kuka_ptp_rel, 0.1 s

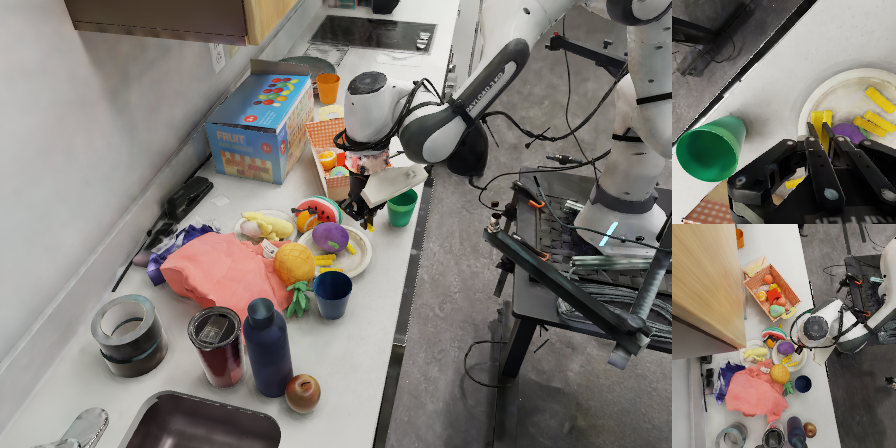R joints 16 22 10 -111 -8 131 72, 550 262 94, -2 -4 -100, 65 76 -4, 11. Camera 378 1057 850, 21 -70 -68, -96 -29 -1

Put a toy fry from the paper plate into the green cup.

PTP_REL {A1 -1.71, A2 -2.95, A3 -0.09, A4 -3.40, A5 -0.10, A6 0.50, A7 -6.63}
GRIP(0.0)
